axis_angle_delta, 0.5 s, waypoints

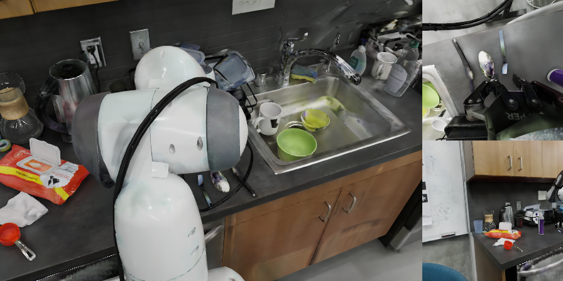R 475 -203 48, -5 0 -100, 17 98 -1, 40. Camera -219 35 881, 67 -26 -70, -35 -94 2

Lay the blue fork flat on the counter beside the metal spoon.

position: -1.3 -1.6 13.5; rotation: 0.04 -0.26 0.97 4.8; gripper: 8.4
